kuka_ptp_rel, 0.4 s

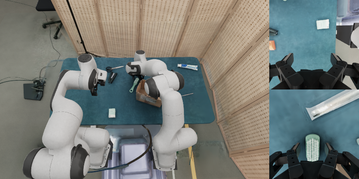R joints 15 41 4 -98 4 133 -6, 601 -30 23, -14 5 -99, -40 -92 1, 56. L joints 0 -42 -1 -153 0 112 45, 330 245 315, 1 2 -100, -100 3 -1, 85. Camera -168 -12 1241, 48 0 -88, 3 -100 2

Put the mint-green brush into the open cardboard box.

R: PTP_REL {A1 -0.11, A2 0.08, A3 0.12, A4 0.07, A5 -0.01, A6 0.01, A7 -0.02}
R: GRIP(15.8)
